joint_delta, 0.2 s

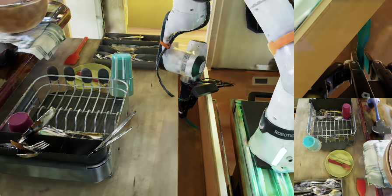R joints -27 45 -17 -132 73 153 -65, 275 -293 -188, 9 24 -97, 72 66 23, 14. Camera 339 601 636, 9 -77 -63, -99 -11 0

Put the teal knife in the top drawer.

R498494501496503501489511
